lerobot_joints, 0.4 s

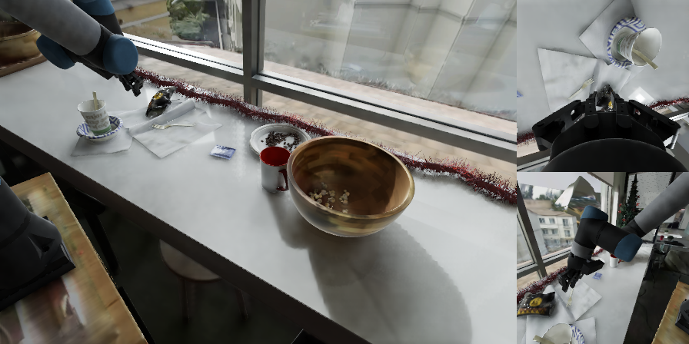R joints -161 -80 127 -155 -76 -174, 422 348 181, 21 34 -92, -29 92 27, 30. Camera 137 -539 587, 52 53 -67, 73 -68 2
{"j1.pos": -161.4, "j2.pos": -79.9, "j3.pos": 127.1, "j4.pos": -155.5, "j5.pos": -75.6, "j6.pos": -174.4, "grip.pos": 35}

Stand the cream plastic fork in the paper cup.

{"j1.pos": -171.0, "j2.pos": -62.9, "j3.pos": 96.4, "j4.pos": -113.9, "j5.pos": -73.5, "j6.pos": -154.1, "grip.pos": 35}
